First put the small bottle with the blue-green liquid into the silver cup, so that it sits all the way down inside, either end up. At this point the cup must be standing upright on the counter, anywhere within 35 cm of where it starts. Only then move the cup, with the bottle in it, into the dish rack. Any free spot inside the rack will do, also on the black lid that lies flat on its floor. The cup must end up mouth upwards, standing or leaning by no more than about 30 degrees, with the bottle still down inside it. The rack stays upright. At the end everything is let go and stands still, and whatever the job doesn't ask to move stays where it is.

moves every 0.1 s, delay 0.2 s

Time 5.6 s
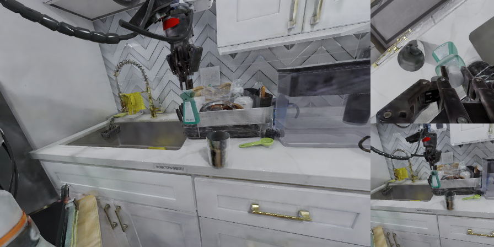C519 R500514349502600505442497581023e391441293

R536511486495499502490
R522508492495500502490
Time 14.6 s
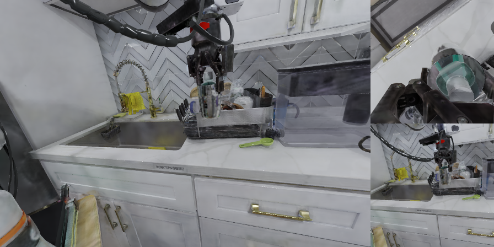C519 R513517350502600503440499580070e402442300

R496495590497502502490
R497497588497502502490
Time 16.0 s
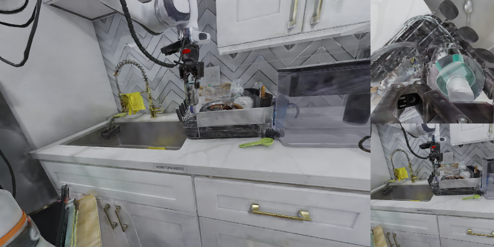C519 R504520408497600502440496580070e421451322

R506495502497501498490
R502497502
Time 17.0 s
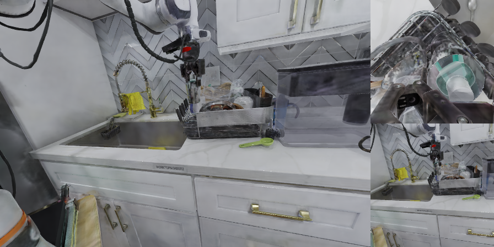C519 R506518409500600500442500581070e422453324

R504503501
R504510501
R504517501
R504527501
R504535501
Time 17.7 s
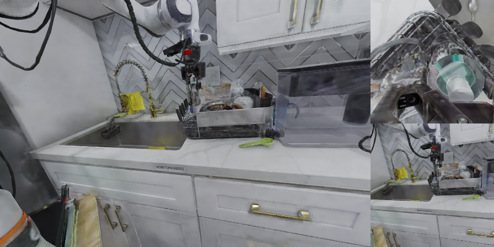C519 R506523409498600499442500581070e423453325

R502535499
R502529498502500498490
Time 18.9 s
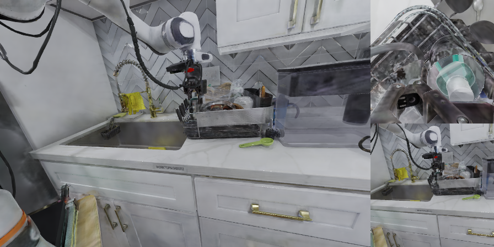C519 R506538409498600498441500581073e424455326

R501504496
R499503495
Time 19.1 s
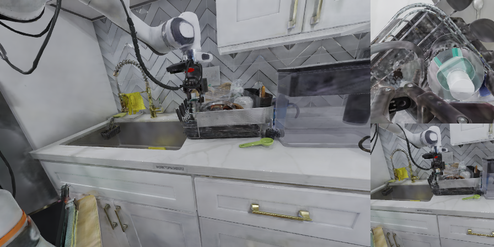C519 R507538410499600499441500581086e424455326

R499501496
R498499497
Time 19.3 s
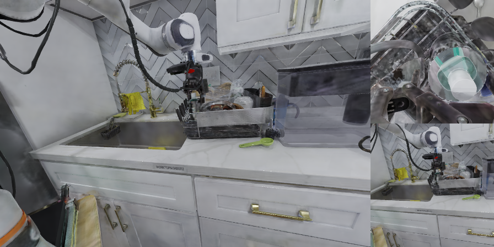C519 R507539410500600500441500581087e424454325

R499498499
hold
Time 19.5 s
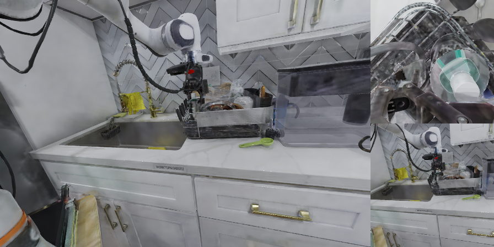C519 R507539409500600500442500581087e424454325

hold
hold
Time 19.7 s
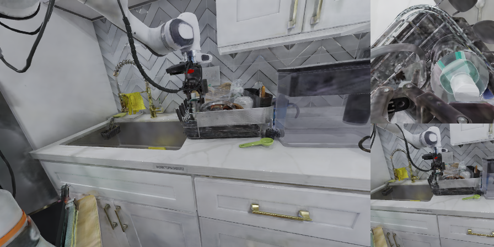C519 R507539409500600500442500581087e423454325

R500495501
R501488501
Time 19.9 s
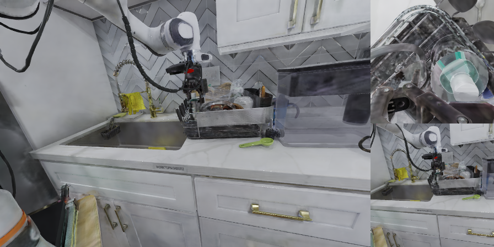C519 R507539409500600500442500581087e423453324

R500473501
R500460501
R499449500
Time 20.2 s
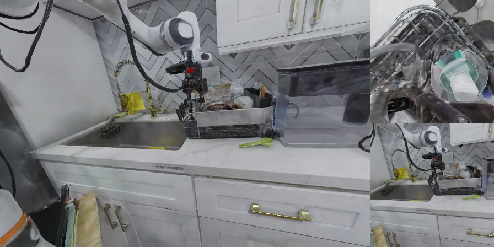C519 R507538409501600500442500581087e423453324

R499445500
R498452500
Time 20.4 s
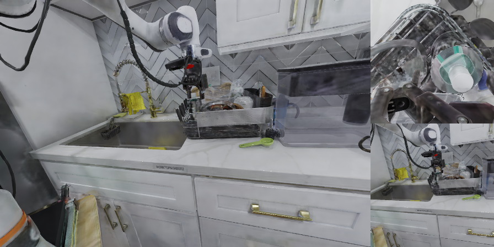C519 R507532409502600501442500581087e422453324

R499462501
R499478502499499503500
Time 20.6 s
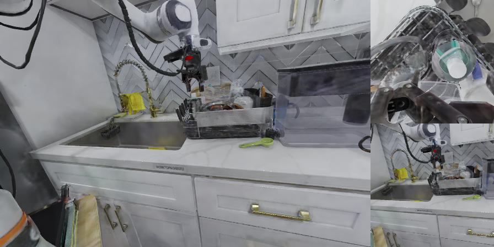C519 R507524408502600501442500581087e421452323

R499490503499499503500
R498497503499499503500
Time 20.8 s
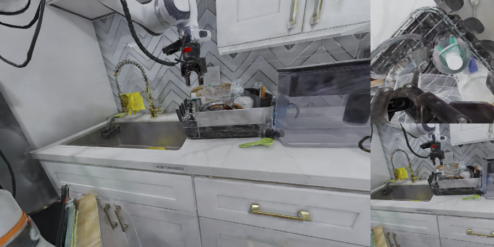C519 R507519408502600501442500582087e421452323

R498500503499499503500
R498500503499499503500
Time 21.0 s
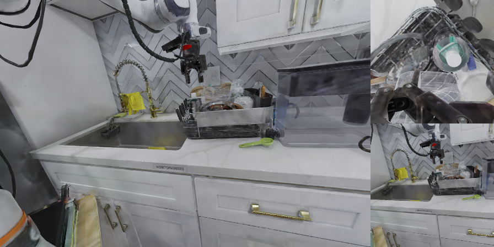C519 R507516408503600501442500582087e421452323

R498500503499499503500
R499500504499499503500
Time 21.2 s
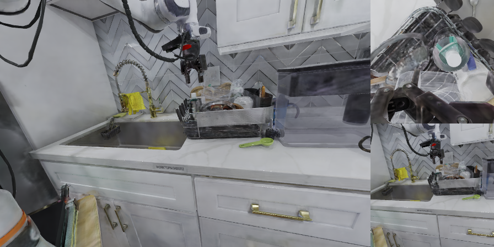C519 R507516408502600501442500582087e421452323

R500500505
R501501505
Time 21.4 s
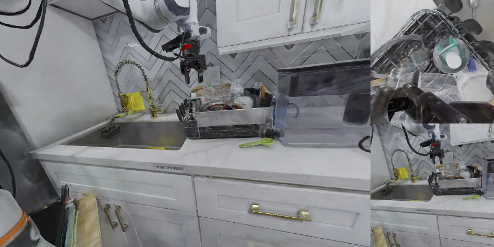C519 R507516408501600500442501581087e421452323

R500501503
R500500502
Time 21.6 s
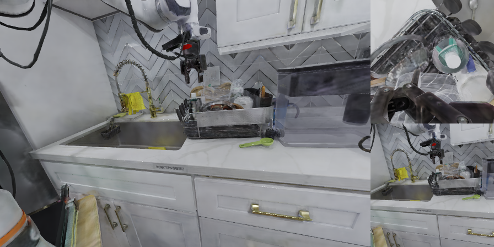C519 R507516408501600500442501581087e422452324

hold
R498498500
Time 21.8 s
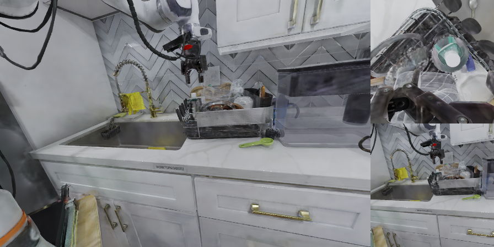C519 R507517409500600500441500581087e423453324

R498499499
R499500499
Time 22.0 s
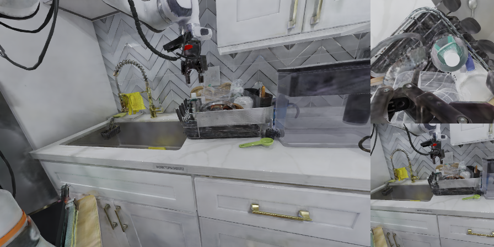C519 R507517409500600500441500581087e423453325

R499500498
R499500498
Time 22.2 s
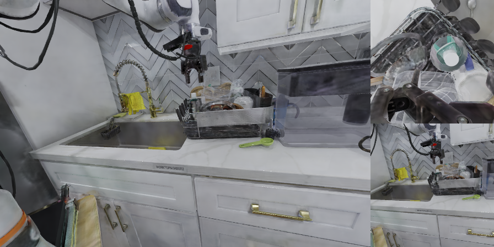C519 R507517409500600500441500581087e423453325

R499500498
R499500498
R499500498
R499500498
R499500498
R499500498
R499500499
R498500499
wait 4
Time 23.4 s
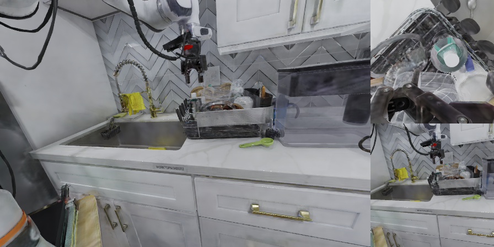C519 R507517409499600500441500581087e423453324

hold
hold
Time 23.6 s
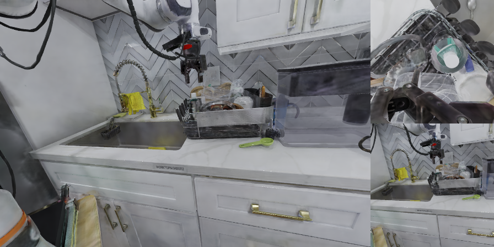C519 R506516409499600500441500581087e423453324

done
